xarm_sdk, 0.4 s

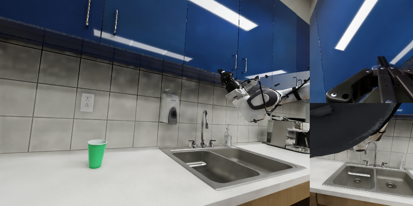R 573 -217 577, 50 19 85, 76 -57 -31, 0. Camera 29 450 297, 92 -40 6, -40 -91 8
arm.set_servo_cartesian([573.5, -217.4, 577.2, -20.3, -25.5, -118.2])
arm.set_gripper_position(0)

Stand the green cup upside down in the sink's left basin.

arm.set_servo_cartesian([526.1, -106.1, 534.0, -40.5, -55.2, -107.0])
arm.set_gripper_position(2)
